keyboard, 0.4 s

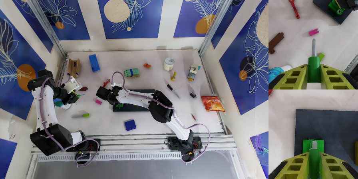R -121 880 450, 2 87 50, 100 -4 2, 12. L -346 740 389, 34 90 28, 65 -1 -76, 16. Camera 949, -2 86 51, 100 2 0

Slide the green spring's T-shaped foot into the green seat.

R> d3 r3 w4 i1 z26 L> x16
